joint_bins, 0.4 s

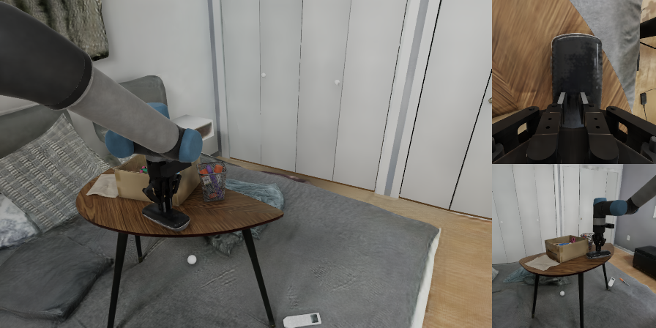R joints -194 -58 95 -127 -90 103, 654 -28 58, 1 0 -100, -89 46 0, 16. Camera -159 -383 566, 91 12 -40, 13 -99 -1

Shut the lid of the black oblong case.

128 128 128 128 128 128 48
